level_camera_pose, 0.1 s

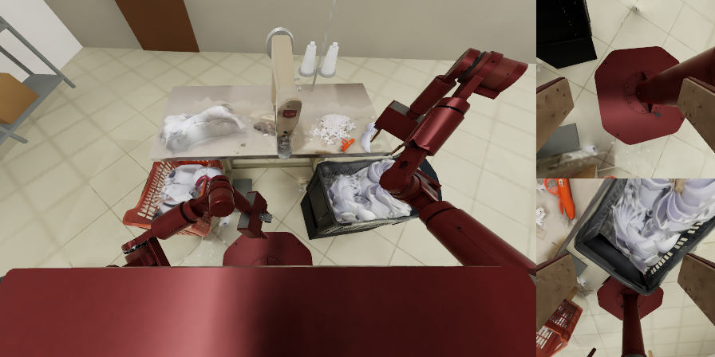R 428 505 396, -1 100 0, 70 0 -72, 74. L -2 674 134, 46 86 -23, -17 -17 -97, 74. Base. Head 0 63. Camera 703, 0 89 45, 100 0 0
R607626349499600500570500428074 L499669283546586477483483403074 B500500500 E500500

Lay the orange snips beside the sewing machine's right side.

B510502500
